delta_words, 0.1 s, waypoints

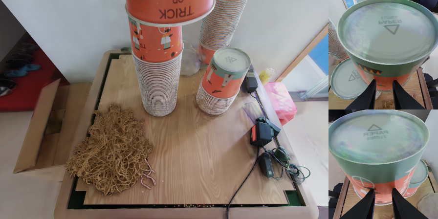R 79 49 316, -84 54 2, 2 0 100, 25. L -73 49 312, 84 53 4, 5 -1 -100, 25. Base. Camera 609, 0 85 52, 100 0 0

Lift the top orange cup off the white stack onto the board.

R right 8 down 7 near 35 tipleft 1 close 1 L right 9 down 2 near 33 ccw 1 tipright 2 close 1 B500500500
